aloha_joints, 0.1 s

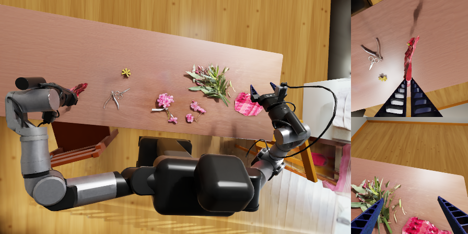R joints -18 -48 -29 -131 -60 91 -81, 438 -329 232, 78 19 -60, 24 -97 0, 103. L joints -82 119 -81 -88 116 76 -59, 303 541 210, 13 -1 -99, 35 93 4, 9. Camera 276 234 1141, -4 -17 -98, 11 -98 16
[-1.435, 2.080, -1.418, -1.534, 2.029, 1.327, -1.024, 0.09, -0.308, -0.831, -0.498, -2.283, -1.039, 1.597, -1.420, 1.00]

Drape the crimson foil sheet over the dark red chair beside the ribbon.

[-1.433, 2.094, -1.428, -1.540, 2.035, 1.328, -1.004, 0.00, -0.308, -0.831, -0.498, -2.283, -1.039, 1.597, -1.420, 1.00]
